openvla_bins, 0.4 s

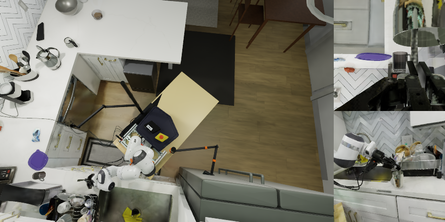R -734 629 1530, -85 5 53, -11 96 -26, 10. Camera 1781, 0 -28 -96

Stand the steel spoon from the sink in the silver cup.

129 129 131 127 128 128 115
